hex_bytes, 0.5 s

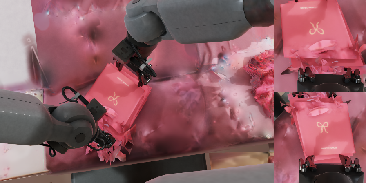R -21 1019 292, -13 98 -15, -76 0 65, 72. L -101 1058 146, 14 98 14, 74 -1 -67, 71. Camera 1076, 0 97 24, 100 0 0

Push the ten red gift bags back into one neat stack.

7EC8227C68078037FC36B8257FC80D7FF7FE7FE370
